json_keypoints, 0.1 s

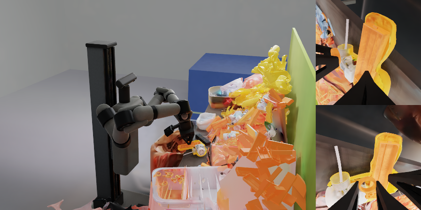R 402 -22 62, 11 25 -96, -48 86 17, 23. L 396 33 38, 49 -61 -62, -22 60 -77, 0. Base. Camera 867 -1566 847, -36 87 -34, 93 38 0
{"right": {"points": [388.7, -51.7, 177.4, 412.2, -39.9, 58.4, 391.6, -3.3, 65.6]}, "left": {"points": [337.0, 106.4, 112.6, 393.3, 38.8, 30.3, 397.8, 26.8, 45.7]}, "base": [0.0, 0.0, 0.000]}

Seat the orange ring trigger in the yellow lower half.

{"right": {"points": [387.7, -49.9, 175.9, 409.0, -34.1, 57.4, 391.4, -3.5, 63.8]}, "left": {"points": [337.1, 106.5, 109.7, 393.2, 39.8, 26.6, 397.7, 27.7, 41.8]}}
